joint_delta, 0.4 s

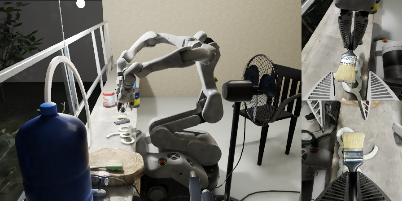R joints 34 -20 -124 -78 71 -28 40, 555 46 153, 2 42 -91, 100 -4 0, 15. L joints -42 61 130 -93 -55 14 -53, 541 163 208, 8 -56 -83, -99 -13 -1, 76. Camera 558 1842 877, -11 -93 -34, -99 11 0

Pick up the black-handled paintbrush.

R488538506552459539559486 L500500500500500500500501
